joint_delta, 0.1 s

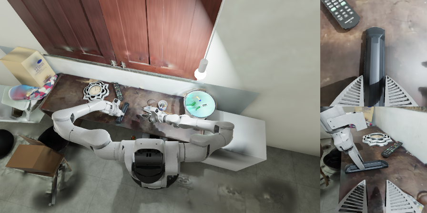R joints -38 -59 -91 -123 54 -12 -11, 437 98 139, 43 75 -50, 87 -49 0, 39. L joints 3 74 116 -108 -103 34 24, 476 308 33, 31 -9 -95, -27 -96 0, 42. Camera -200 -41 1403, 49 0 -87, 2 -100 1

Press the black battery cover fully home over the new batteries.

R500500500500500500500501 L484491491507481521505499
